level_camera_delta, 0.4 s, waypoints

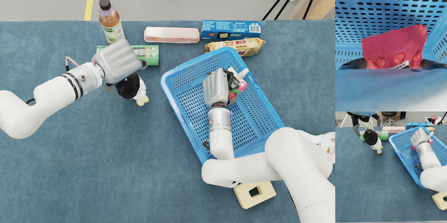R 207 779 300, 56 79 26, -46 4 89, 82, tips -14 82 133, -26 156 142, -30 80 95, -44 83 74, -59 83 63. L -103 653 282, 0 100 0, 78 0 62, 94, tips 0 74 138, 10 159 145, 25 82 91, 38 85 75, 54 87 61. Camera 841, 2 96 27, 100 -2 0

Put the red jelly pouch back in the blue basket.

R503511502501500500454t500500500i500500500r500500500 L500500500500500500507t500501500i500499500
